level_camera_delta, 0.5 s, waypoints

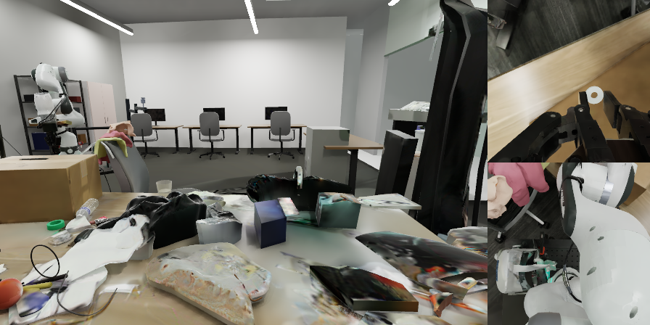R -1155 268 1533, 10 99 -4, 90 -10 -42, 18. Camera 540, 0 22 98, 100 0 0

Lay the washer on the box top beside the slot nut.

R490444385497531504482
